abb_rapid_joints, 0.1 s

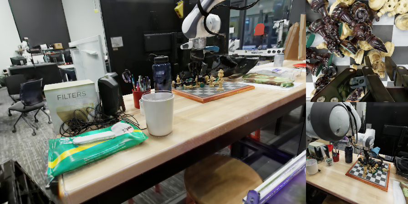R joints -8 18 -2 -108 2 126 -98, 614 -105 67, -1 1 -100, -100 6 1, 29. Camera -71 589 262, 82 -47 -31, -52 -85 -8
MoveAbsJ [-7.7,18.4,-2.3,-107.9,2.1,126.5,-97.8], vmax, fine, tool0;
g_MoveTo 28.6;

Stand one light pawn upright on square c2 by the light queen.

MoveAbsJ [-7.6,17.7,-2.3,-108.6,1.9,126.5,-97.5], vmax, fine, tool0;
g_MoveTo 0.0;
